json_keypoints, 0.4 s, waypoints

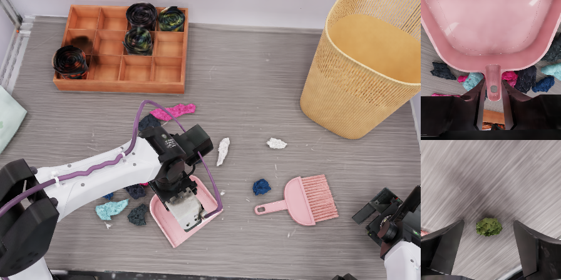R 167 -430 17, 35 -36 -87, -71 -71 0, 82. L 256 77 48, 0 2 -100, -62 78 2, 25. Camera 4 -33 863, 40 1 -92, 5 -100 2
{"right": {"points": [124.2, -386.9, 121.2, 202.8, -393.6, 17.3, 130.4, -465.8, 17.5]}, "left": {"points": [256.2, 74.7, 168.3, 241.6, 94.3, 48.7, 269.7, 59.0, 47.9]}}

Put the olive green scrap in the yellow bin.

{"right": {"points": [123.1, -385.4, 118.5, 185.4, -405.1, 13.3, 141.8, -448.0, 13.3]}, "left": {"points": [256.4, 74.9, 168.2, 249.6, 84.4, 48.3, 262.1, 68.8, 48.0]}}
